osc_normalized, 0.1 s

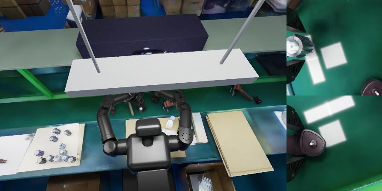R 564 -162 16, 0 1 -100, 94 -35 0, 59. L 451 19 49, 0 0 -100, -34 -94 0, 59. Camera -192 35 1347, 53 -4 -85, -9 -100 -1

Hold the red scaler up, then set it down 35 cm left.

[-0.001, -0.007, 0.008, 0.000, 0.000, 0.000, -0.26, 0.001, 0.002, 0.006, 0.002, 0.003, -0.005, -0.27]
